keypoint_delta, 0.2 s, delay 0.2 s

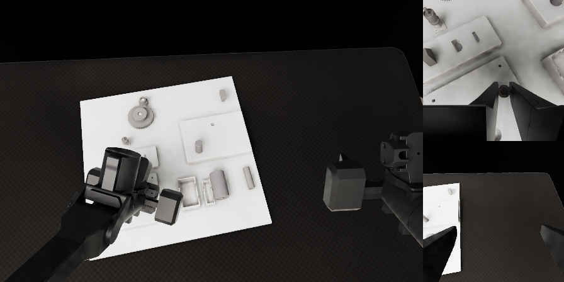R 241 491 204, -4 64 76, 100 0 5, 86. L -135 736 240, 15 84 51, 96 0 -29, 9. Camera 778, 1 90 43, 100 -1 0

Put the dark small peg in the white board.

R500500500496500500505500500 L500505500491500503508500498
